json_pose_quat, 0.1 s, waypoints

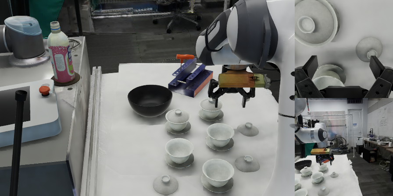R 666 -9 89, 3 -2 -100, -2 -100 1, 85. Camera -253 203 732, 83 6 -55, 5 -100 -4
{"arm": {"position": [0.666, -0.009, 0.089], "rotation": [0.008, 1.000, -0.010, 0.014], "gripper": 0.085}}

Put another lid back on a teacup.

{"arm": {"position": [0.647, -0.062, 0.067], "rotation": [-0.003, 1.000, -0.022, 0.007]}}
